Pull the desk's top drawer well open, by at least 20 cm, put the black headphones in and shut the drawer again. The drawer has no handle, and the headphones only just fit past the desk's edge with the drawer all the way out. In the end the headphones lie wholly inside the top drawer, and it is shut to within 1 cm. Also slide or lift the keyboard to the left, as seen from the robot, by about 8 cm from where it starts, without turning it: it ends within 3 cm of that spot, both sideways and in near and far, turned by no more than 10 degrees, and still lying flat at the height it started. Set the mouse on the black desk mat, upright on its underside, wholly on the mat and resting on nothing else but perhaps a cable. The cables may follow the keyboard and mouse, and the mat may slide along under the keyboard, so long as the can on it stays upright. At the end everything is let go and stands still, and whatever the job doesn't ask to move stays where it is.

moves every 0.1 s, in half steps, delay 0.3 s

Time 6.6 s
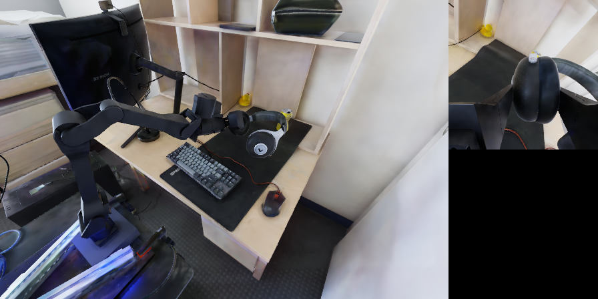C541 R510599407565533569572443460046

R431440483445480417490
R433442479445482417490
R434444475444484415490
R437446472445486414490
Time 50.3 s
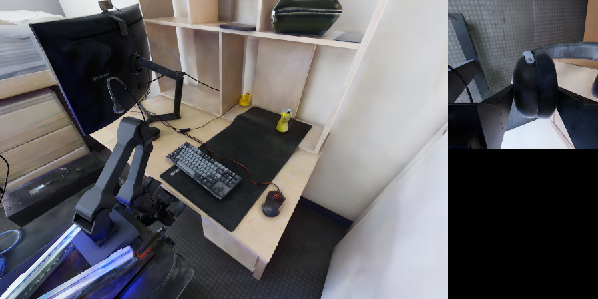C541 R431700362519594526562467571045

R525500503495468480490
R523500500493468479490
R517498500491468479490
R513498499489468480490
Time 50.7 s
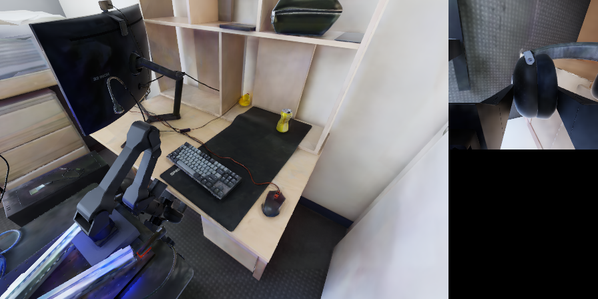C541 R438700363524592530539462584045

R509498497488468481490
R509498497486466480490
R509498497486464480490
R507498499485462478490
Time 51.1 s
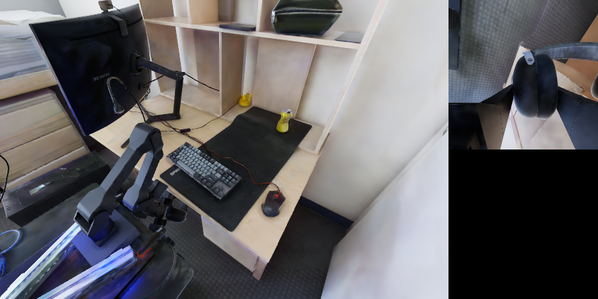C541 R441700363530591530514465593045

R504496502485462478490
R501496507486462480490
R501496513486462480490
R501496521489462480490
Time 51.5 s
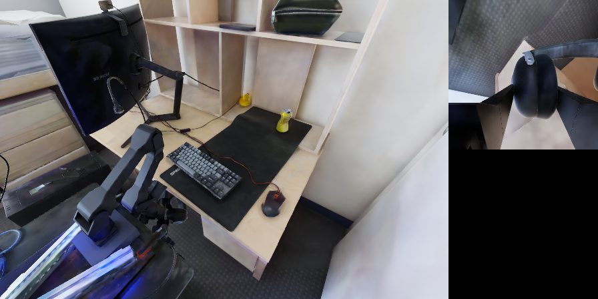C541 R443699362535589528486475596045

R499494537495460480490
R496492548500460480490
R496490559506462480490
R494490566509464483490
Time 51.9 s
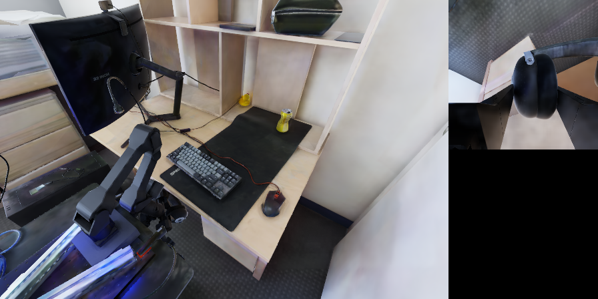C541 R443699364539587530459487590045

R494486569509466480490
R496482573512466478490
R501478568508466470490
R509476558504468463490
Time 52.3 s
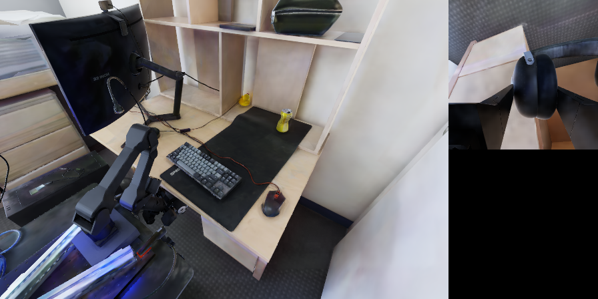C541 R442697375541581542436492577045

R513478540499476465490
R512484524498484472490
R508490511497492486490
R503496509500496494490
